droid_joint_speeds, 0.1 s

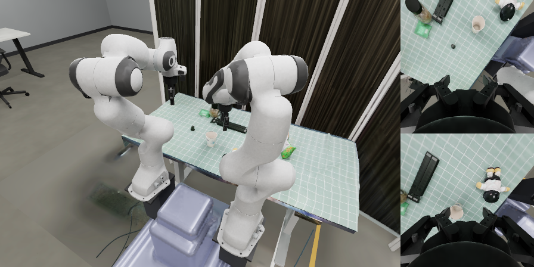R joints 18 -5 20 -140 2 136 46, 376 38 193, 0 0 -100, -82 -57 0, 85. L joints 13 -40 2 -155 1 114 26, 317 335 298, 0 -2 -100, -83 -56 1, 85. Camera -523 -323 910, 67 38 -63, 50 -87 0

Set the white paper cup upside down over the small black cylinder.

[0.06, 0.22, 0.01, 0.12, -0.11, 0.08, 0.01, 0.00, 0.06, 0.02, 0.02, 0.00, -0.03, 0.01, -0.05, 0.00]
